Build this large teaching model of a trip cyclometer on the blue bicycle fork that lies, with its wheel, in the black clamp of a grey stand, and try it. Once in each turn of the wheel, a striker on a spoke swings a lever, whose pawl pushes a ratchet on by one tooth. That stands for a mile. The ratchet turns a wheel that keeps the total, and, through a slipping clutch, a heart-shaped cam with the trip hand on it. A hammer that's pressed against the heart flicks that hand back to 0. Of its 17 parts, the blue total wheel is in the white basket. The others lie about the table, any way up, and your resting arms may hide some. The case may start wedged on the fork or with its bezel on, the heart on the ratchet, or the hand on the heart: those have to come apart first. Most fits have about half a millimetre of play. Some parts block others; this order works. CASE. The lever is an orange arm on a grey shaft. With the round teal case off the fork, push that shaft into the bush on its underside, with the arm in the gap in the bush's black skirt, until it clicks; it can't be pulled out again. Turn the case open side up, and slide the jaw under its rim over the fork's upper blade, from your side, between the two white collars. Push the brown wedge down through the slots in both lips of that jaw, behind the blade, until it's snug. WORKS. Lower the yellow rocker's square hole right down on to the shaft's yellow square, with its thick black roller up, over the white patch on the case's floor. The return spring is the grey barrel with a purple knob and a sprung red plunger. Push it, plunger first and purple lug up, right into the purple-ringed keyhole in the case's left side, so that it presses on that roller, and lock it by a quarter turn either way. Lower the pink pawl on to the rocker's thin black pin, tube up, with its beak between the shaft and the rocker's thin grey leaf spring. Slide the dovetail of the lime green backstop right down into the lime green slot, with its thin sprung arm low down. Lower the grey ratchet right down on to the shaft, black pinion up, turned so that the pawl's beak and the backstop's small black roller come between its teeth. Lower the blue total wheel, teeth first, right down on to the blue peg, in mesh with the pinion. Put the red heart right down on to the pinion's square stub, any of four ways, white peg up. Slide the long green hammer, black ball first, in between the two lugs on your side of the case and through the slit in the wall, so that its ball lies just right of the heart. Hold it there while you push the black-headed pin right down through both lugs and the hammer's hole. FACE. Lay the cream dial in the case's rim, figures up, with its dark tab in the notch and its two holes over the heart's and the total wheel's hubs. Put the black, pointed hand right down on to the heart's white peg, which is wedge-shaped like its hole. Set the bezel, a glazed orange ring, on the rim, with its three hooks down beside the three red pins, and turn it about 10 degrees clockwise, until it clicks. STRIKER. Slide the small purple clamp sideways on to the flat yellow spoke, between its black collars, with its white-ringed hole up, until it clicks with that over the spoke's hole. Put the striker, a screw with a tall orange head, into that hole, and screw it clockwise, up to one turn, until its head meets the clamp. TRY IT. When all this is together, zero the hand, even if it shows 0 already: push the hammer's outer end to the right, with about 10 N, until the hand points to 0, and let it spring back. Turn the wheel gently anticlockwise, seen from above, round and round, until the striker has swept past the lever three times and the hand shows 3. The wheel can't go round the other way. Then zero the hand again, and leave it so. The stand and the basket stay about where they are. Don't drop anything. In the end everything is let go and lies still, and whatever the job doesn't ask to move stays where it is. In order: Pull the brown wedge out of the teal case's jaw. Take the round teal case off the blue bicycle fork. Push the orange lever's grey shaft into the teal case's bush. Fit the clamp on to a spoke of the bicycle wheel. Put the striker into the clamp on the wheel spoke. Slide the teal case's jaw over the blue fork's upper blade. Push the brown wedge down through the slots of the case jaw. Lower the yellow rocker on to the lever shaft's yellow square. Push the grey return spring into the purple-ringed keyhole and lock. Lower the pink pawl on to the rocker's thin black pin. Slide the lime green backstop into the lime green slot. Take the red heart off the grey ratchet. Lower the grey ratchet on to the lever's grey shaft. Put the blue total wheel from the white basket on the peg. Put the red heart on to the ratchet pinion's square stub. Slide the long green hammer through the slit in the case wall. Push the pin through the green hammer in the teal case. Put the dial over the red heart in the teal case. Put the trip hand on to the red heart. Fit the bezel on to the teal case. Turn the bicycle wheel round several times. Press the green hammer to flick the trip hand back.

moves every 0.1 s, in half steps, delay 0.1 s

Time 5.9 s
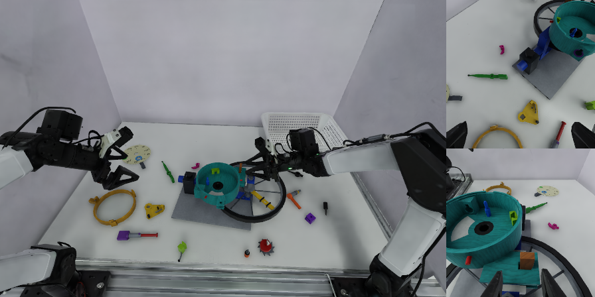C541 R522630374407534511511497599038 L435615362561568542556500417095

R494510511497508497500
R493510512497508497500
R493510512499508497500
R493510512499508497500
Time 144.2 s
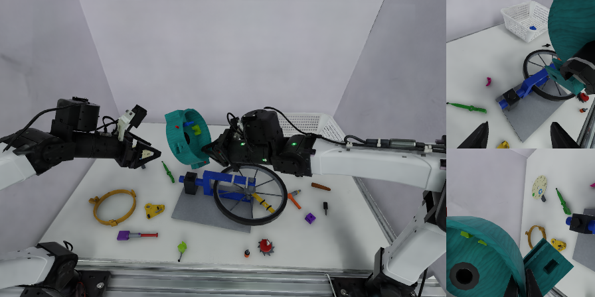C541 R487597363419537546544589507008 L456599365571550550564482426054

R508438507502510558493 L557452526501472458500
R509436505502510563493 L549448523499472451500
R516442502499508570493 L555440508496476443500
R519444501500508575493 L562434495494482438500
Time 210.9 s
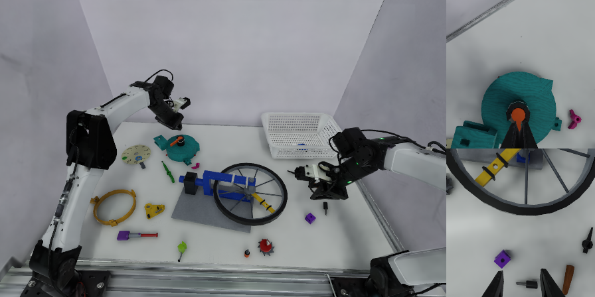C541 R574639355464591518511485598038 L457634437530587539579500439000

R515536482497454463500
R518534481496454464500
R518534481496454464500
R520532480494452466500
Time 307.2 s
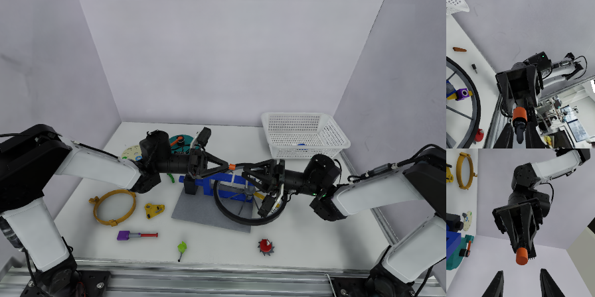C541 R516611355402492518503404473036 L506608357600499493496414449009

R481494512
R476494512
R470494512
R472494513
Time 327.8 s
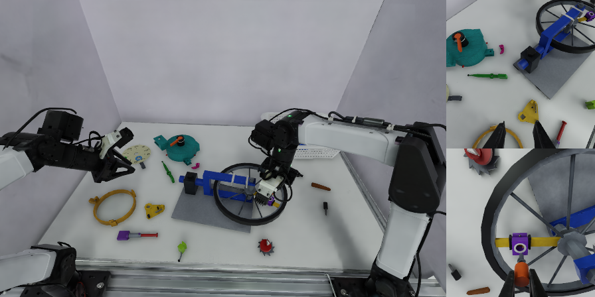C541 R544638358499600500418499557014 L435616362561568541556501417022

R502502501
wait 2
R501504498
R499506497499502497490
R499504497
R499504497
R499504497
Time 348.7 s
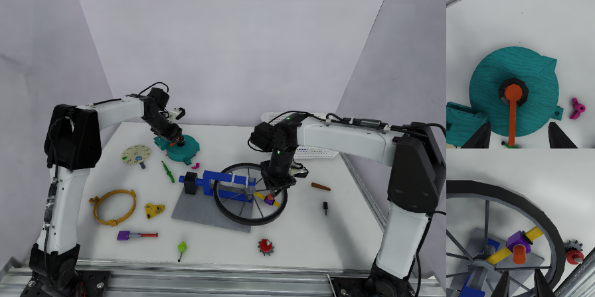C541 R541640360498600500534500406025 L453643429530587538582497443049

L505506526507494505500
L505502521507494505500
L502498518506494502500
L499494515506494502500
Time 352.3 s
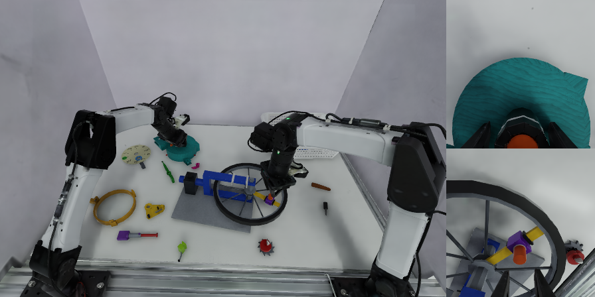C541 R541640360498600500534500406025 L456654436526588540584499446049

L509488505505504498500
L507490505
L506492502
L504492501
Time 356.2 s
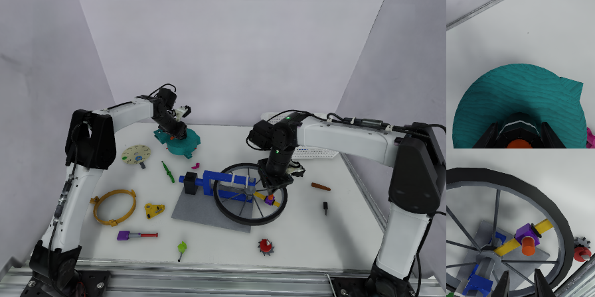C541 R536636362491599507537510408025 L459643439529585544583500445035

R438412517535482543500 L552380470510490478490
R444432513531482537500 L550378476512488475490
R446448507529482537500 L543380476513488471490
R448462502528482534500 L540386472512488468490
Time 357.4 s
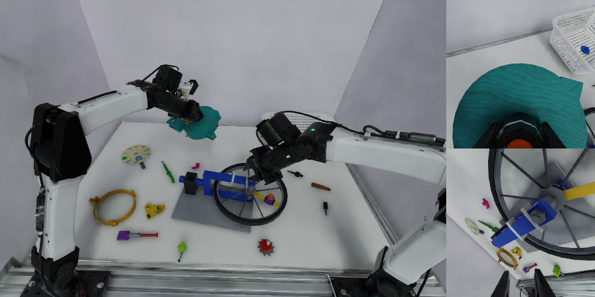C541 R519622364452581535539555426025 L479609423550566556584478451035

R443456504536480541500 L555402463521492450490
R445452505534480541500 L547412466520492454490
R449444500538480542500 L543414459518492451490
R452438492539480545500 L537412452517494449490
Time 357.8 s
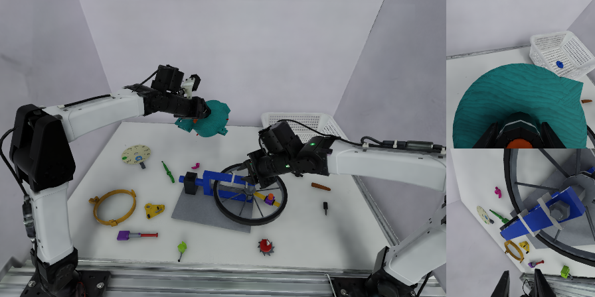C541 R514622365441570540536567435025 L487600416559553560580466451035

R458438486536480541500 L526422459514494452490
R464428482539480543500 L517420449513496449490
R467422479541480543500 L511420442512498445490
R474428477538482540500 L506432445510500450490
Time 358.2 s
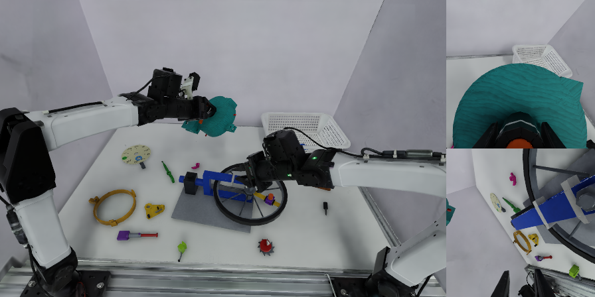C541 R510620363431557544530578446025 L491594407567541562574454451035

R482422470539482543500 L509432435511504449490
R487416465543482546500 L512428430512506445490
R492422465538484540500 L508438439510504450490
R493416461541482543500 L507440430509506448490
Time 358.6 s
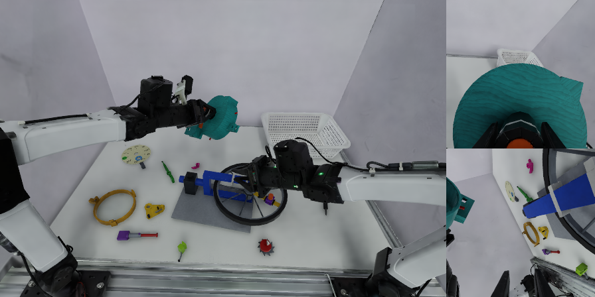C541 R510616358421541546521588459025 L492590395575527561562440449035

R491410460544482547500 L506436427509508443490
R495422462540484541500 L502448439508506450490
R479424471537484538500 L501454430507508447490
R462420481537486538500 L500454425509508443490
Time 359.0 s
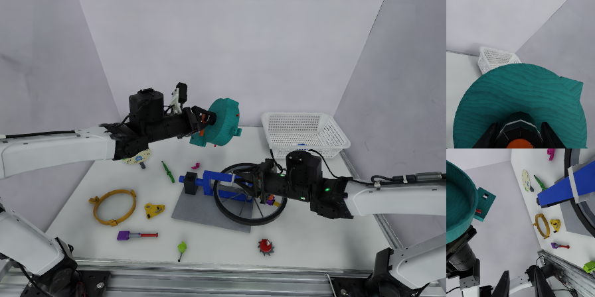C541 R510613354415527546513594469025 L493587385580515558551431448035

R464428487532486534500 L496462437508506450490
R475452488523490524500 L489472434506506449490
R489460489517492517500 L481474437507506447490
R495460490516494515500 L475484437506506449490
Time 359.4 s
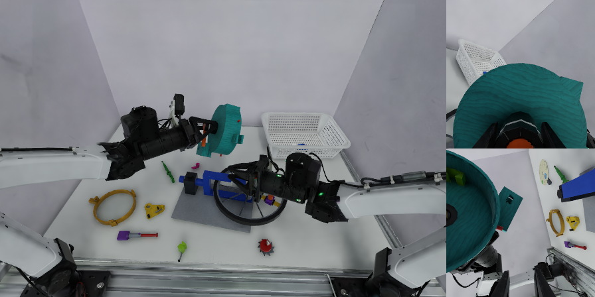C541 R505608354412514545504597478025 L495588374585502553535424446035

R496466488513494511500 L471484442505506453490
R496470488513492511500 L469474452506504455490
R498472489511494511500 L466468459507502460490
R500476494510496508500 L472472460506504466490
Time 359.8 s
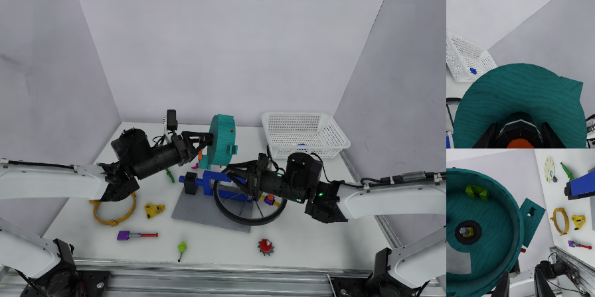C541 R505605353411510544502598481025 L492591367586490550522419446035

R501484496506498507500 L477478464504504472490
R501492498 L476482472503502475490
L477484476504500478490
L476486478504500478490
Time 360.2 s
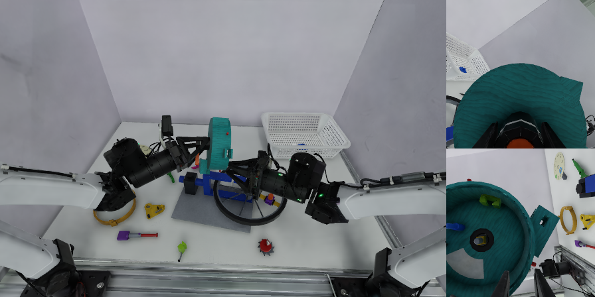C541 R505602352410505543498599485025 L491591362586483548514417445035

R502504501 L476488478504500478490
R502504501 L475490480503500480490
R502504501 L478488485503500482490
R502504501 L482484491504498484490
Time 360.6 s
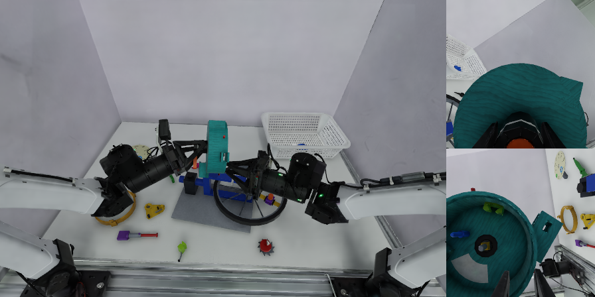C541 R505602352410505542498599485025 L489591359586480546510417445035

R502504501 L483484494503498486490
R502504501 L485486494502498488490
R502504501 L485488494502498488490
L485488494502498488490
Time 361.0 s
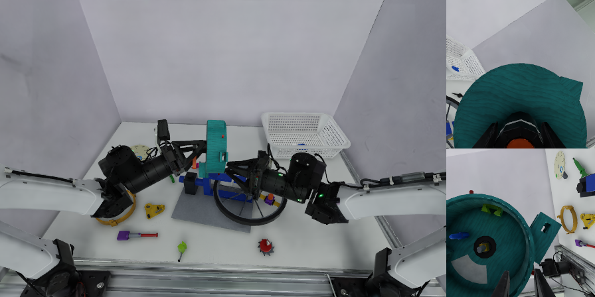C541 R505602352410505542498599485025 L489591359586478546508417445035

L487488495502498490490
L491488496504498491490
L494486498503498493490
L496490500
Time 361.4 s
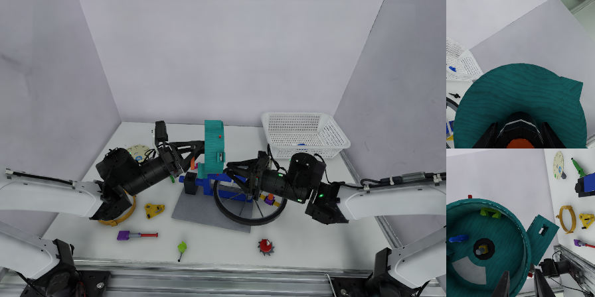C541 R505603352410506542499599485025 L488590358585475546505417444035

hold
L499504504
L501506503
L501508503
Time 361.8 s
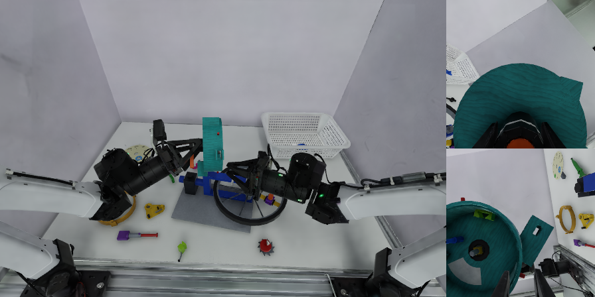C541 R505603352410506542499599484025 L487588358584472546504418443035

L501508503
L502506501
L502506501
L502506501
L502506501
L502506501
R485498507 L502506501
R472496511501502498500 L502506501
R464496516 L502506501
R461494517 L502506501
R463494518 L502506501
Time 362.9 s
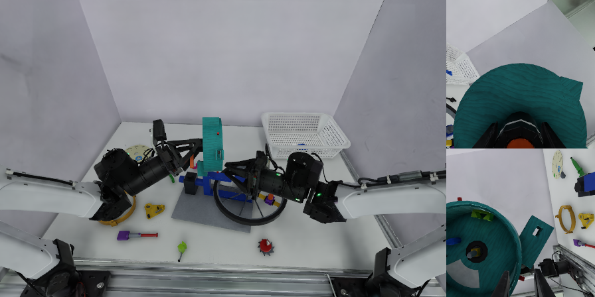C541 R503603352409507542500599484025 L487589358584472546504418443035

R468494518 L502504501
R468494518 L502504501
R468494518
R468494516
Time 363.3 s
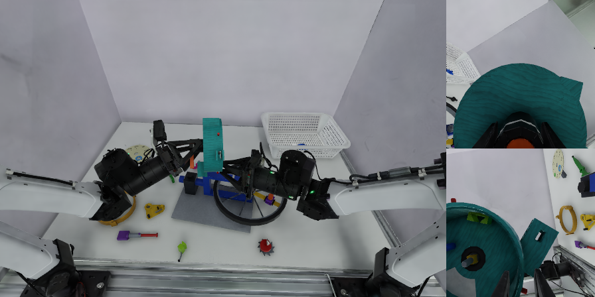C541 R500604354409507542500599484025 L487589358584473546504417444035

R470492518
R473492515
R478492513
R483492511
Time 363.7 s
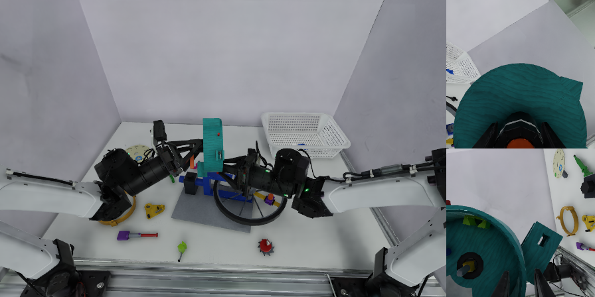C541 R497604355409507542500599484025 L487589358584473546504417444035

R484494509
R484492509
R486494508
R494498504
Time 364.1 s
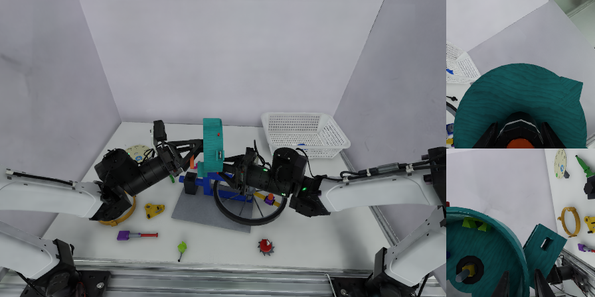C541 R496603355410507542500599484025 L487589358584473546504417444035

hold
hold
hold
R500500500500500500476
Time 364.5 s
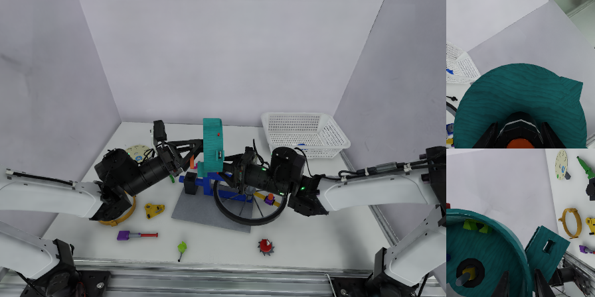C541 R495603356410506543500599484025 L487589358584473546504417444035

R500500500500500500476
R500498500500500500487
R500492500506500500492 L499502504
R500492500506500500492 L499502504
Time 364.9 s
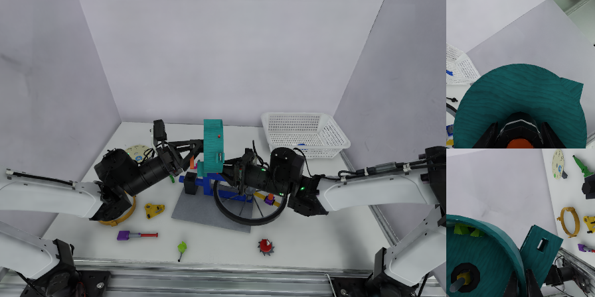C541 R495604356410508543500598482009 L488589357585473545505419442035

R500492500506500500492 L499502504
R500492500506500500492 L499502504
R500492500506500500492 L499502504
R500492500506500500492 L499502504
R500492500506500500492 L499502504
R500492500506500500492 L499502504
R500492500506500500493 L499502504
R500492500 L499502504
R500492500 L499502504
R500492500 L499502504
R500492500 L499502504
R500492500 L499502504
R500492500 L499502504
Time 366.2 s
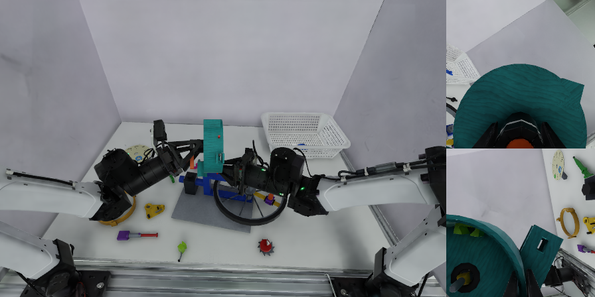C541 R495604356410508543501599483009 L488589357585473545504418442035

R500494500
R499494497
R499494497 L499502502501498503514
R499494497496498505493 L500502500503498503514
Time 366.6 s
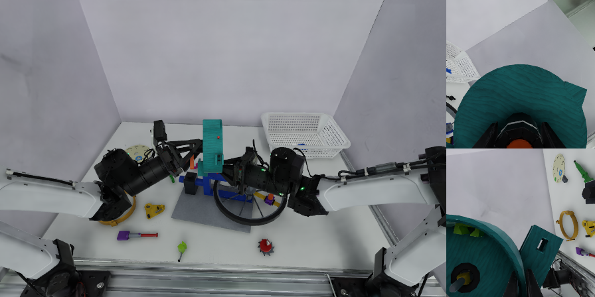C541 R495604356411508544502599486009 L488589358585473546503417445035

R499494497496498505493 L500502500505498504514
R499494497488498508493 L504502495512500509500
R499494497486498510493 L505502491514502509500
R499494497486498510493 L506502489514502509500
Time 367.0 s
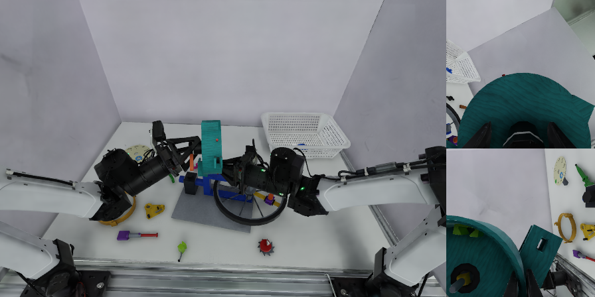C541 R495604356411508544504599490008 L487589359583472549502414449048

R500496500486500508493 L505502491514502509500
R500496500489500507493 L490506486512502509500
R501498503492502505493 L479510481508502507500
R501496503 L472514479505502504500
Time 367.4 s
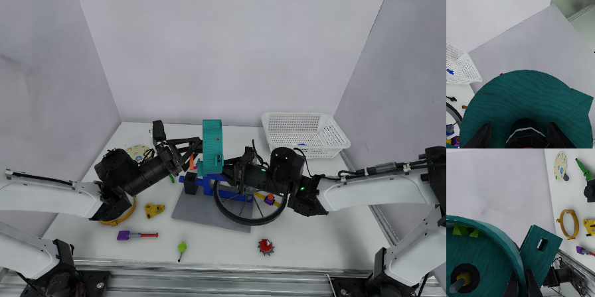C541 R495603356410507543501599486008 L487589358584473548504416446048

L476518485
L478522492
L479520492
L478516490
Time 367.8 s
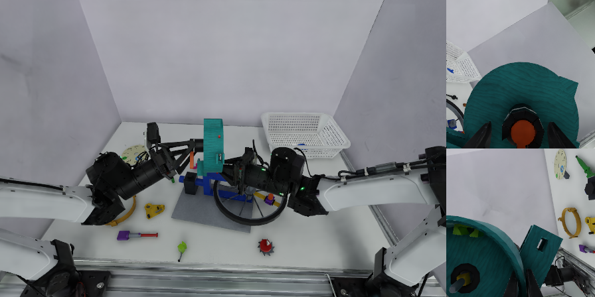C541 R495603356410507543500599483008 L484590356584473547504417445048

L478512490
L478514490
L479518492
L483518494
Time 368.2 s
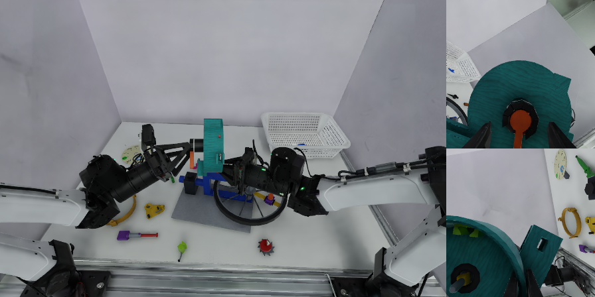C541 R495603356410507543500599483008 L481590354584472547503417444048

L489516496
L494518498
L496518499
L496518500
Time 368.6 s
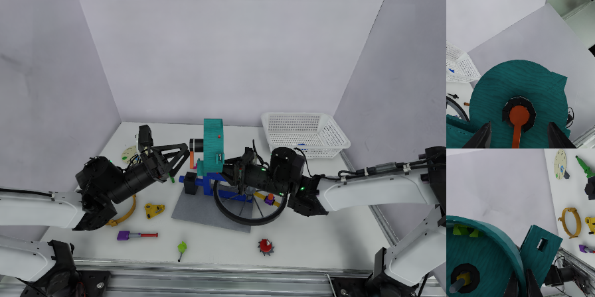C541 R495603356410507543500599483008 L480590354584471546503418443048

L496518500
L496514500
L498506499
hold
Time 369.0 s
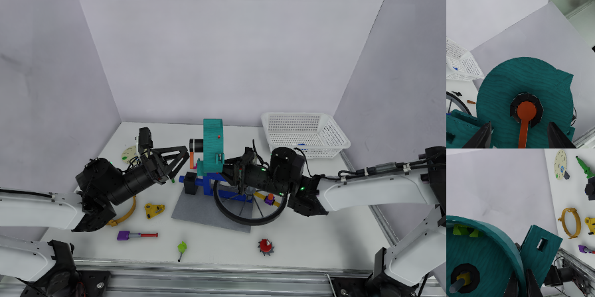C541 R495603356410507543500599484008 L479592354584473547505417444048

hold
hold
R503504499501500492493 L477484510505496508500
R503510499504502484493 L451470522509494516500
R504514500504504478493 L430458531512490524500
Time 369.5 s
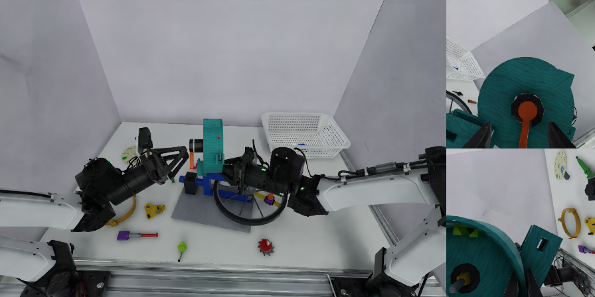C541 R495603356410508543501599485008 L477591354584474547506417444048

R505512498503504480493 L451466522509494521500
R498514499504504474493 L460480509506498530500
R490518498505504465493 L457498501501500537500
R485518499505504465493 L452500497501498537500
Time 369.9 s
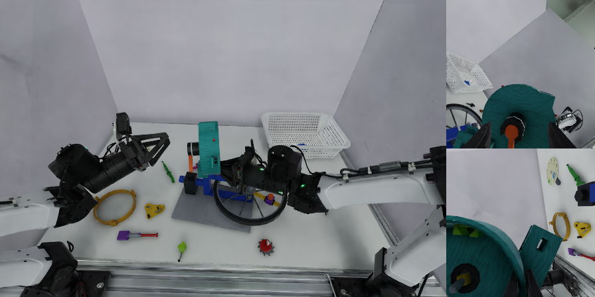C541 R495605356412515544510599487008 L466585358583477551516423439048

R488528498505504457493 L447502499506496541500
R491546496505502448493 L459522502503500548500
R496558494505502440493 L465546513502500558500
R498564493507502436493 L465552514501498560500
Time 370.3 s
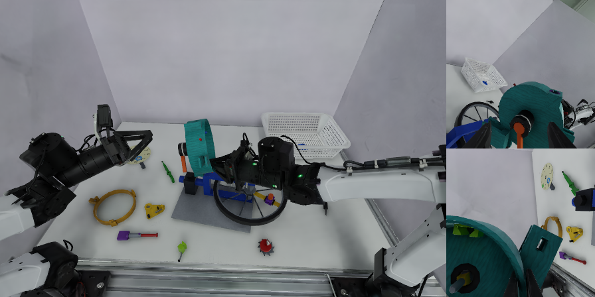C541 R491603356415525546524597492008 L456583358583488554532431436048

R507572488506500432493 L474558514503500561500
R516578487506498427493 L476560512505500560500
R528572483506494427493 L477560517508500559500
R537564482508492428493 L478558519510500559500
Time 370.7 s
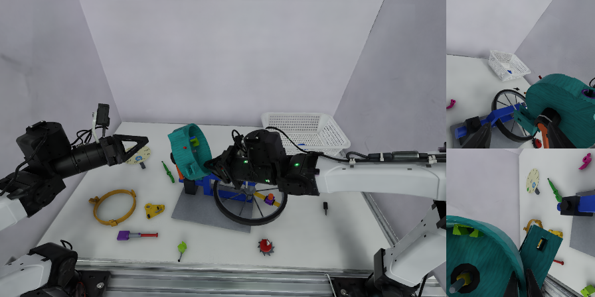C541 R489605355422541547546589499008 L450590361582509557552444435048

R543560478507490430493 L479558522510500559500
R545558476508490428493 L478560524509500561500
R546560475508488428493 L471558519510502559500
R550564476508488428493 L465556514507506560500
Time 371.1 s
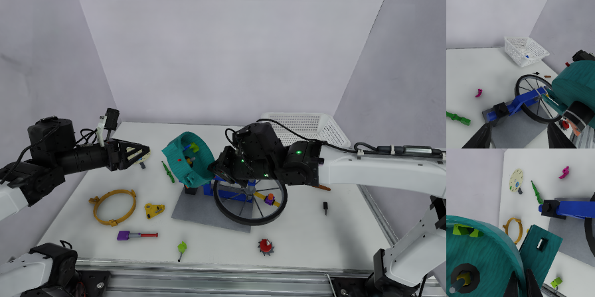C541 R492606352433558546568572509008 L447600364576530557564465432048

R552566477508488428493 L459554506508510559500
R555568478508490428493 L460554500505516560500
R556570481509488426493 L461550490504522557500
R558570481509488426493 L463548484500524556500
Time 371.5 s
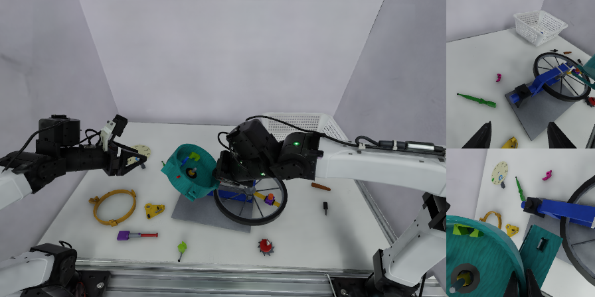C541 R495609350444569546582555517008 L442608365570546554568481429048

R559578486509488426493 L462548477499530553500
R562584489509488426493 L462548471497532552500
R562590494508488433493 L471534474496526539500
R561590497505490440493 L484518479497518525500
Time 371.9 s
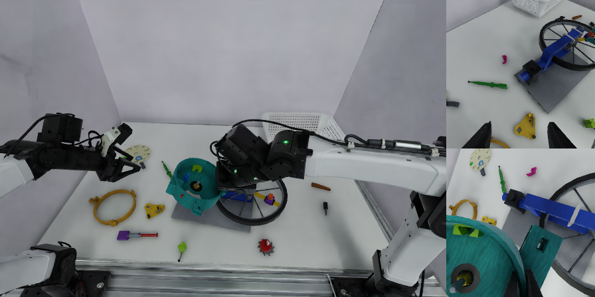C541 R499616348459579546591532526008 L437615364564562546561497420048

R556580498505492448493 L492506486497510514500
R552576498502494454493 L494498493497504507500
R549570495500496460493 L494494498
R549568499499498463493 L496492500
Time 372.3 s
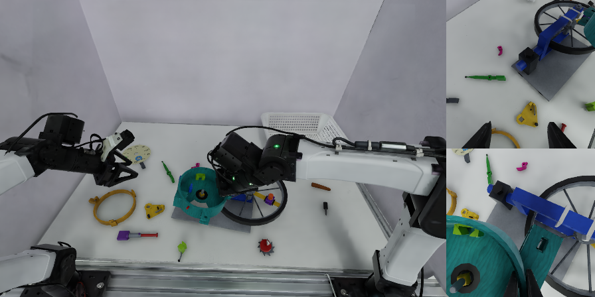C541 R501621349467582548593518533008 L436617361562566542555501417048

R551566502498500465493 L497492501
R552566505498500465493
R553568507496500464493
R552570509496502466493
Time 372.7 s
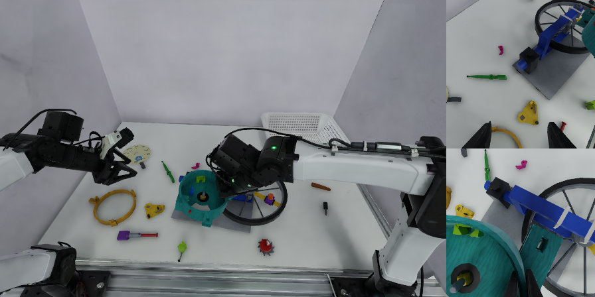C541 R502623349469582548592514536008 L436616361561568541555501417048

R554568510496504466493
R553564507497504469493
R550560504496506471493
R549556499495506473493
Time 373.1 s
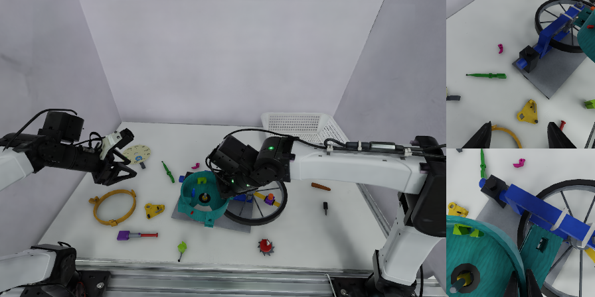C541 R503625350471583548592510538008 L436616361561568541555501417048

R547554501495506474493
R547552501495506474493
R547552501495506474493
R543548499496506477493
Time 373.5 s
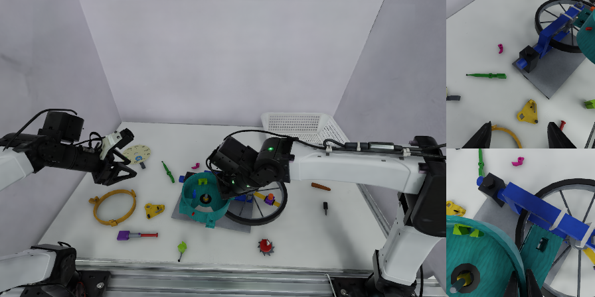C541 R504627351474584548592507538008 L436616361561568541555501417048

R536536496496506482493
R523516496498504489493
R510502497
R500496500
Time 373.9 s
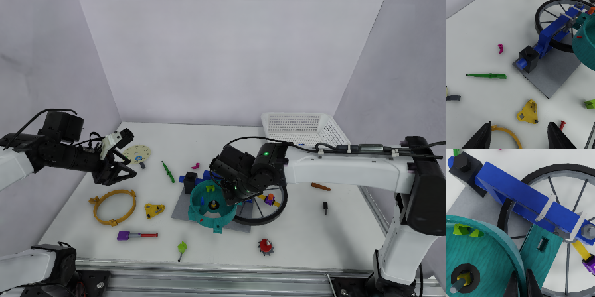C541 R509632350483587547593499536008 L436616361561568541555501417048

R496494499
R496494500
R494494500
R494494500
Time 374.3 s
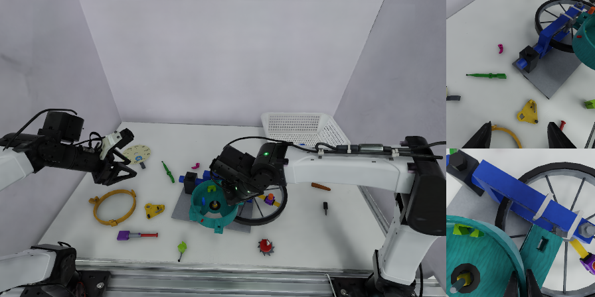C541 R510632350483587547594499535008 L436616361561568541555501417048

R494494500
R496494500
R496494500
R496494500
R494492498499508502493
R494492493497516501493
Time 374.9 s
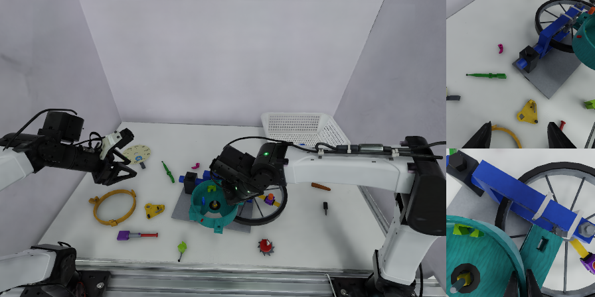C541 R510632350484587547594499535008 L436616361561568541556500417048

R494492493498514499493
R500498496499510497493
R503504493
R503502493
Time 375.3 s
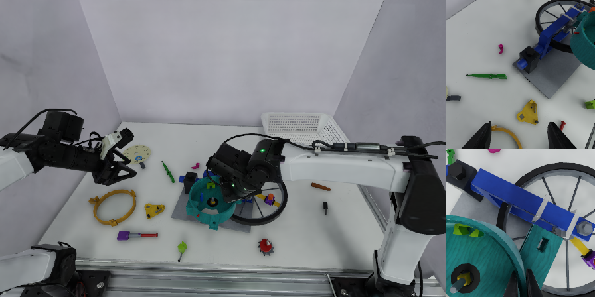C541 R509631351486587547596500528008 L436616361561568541556501417048

R500502494
R498500495
R498500495
hold
